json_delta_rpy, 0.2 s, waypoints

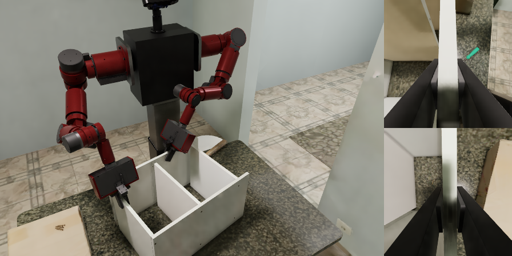R 549 -385 238, 32 7 -94, 21 -98 0, 12. L 380 -143 227, 12 -55 -82, -98 -21 0, 12. Camera 1285 -494 1039, -73 38 -56, 46 89 0

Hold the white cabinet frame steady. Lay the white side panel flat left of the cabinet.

{"right": {"position": {"x": 0.0, "y": 0.1, "z": 0.0}, "grip": 0.00}, "left": {"position": {"x": -1.9, "y": -0.3, "z": -0.2}, "rotation": {"roll": 0.0, "pitch": 0.2, "yaw": 0.2}, "grip": 0.00}}
